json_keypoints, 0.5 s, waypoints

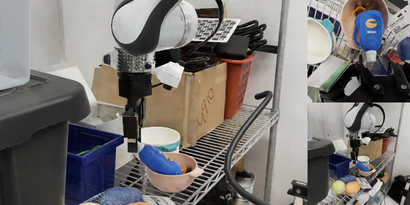R 696 -23 104, -1 3 -100, -51 86 3, 48. Camera 179 578 451, 58 -76 -30, -79 -61 0
{"arm": {"points": [697.3, -26.4, 224.2, 713.5, -52.2, 103.2, 678.6, 6.6, 105.3]}}

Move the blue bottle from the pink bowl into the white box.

{"arm": {"points": [697.3, -26.4, 224.2, 701.3, -31.6, 103.9, 690.9, -14.1, 104.5]}}
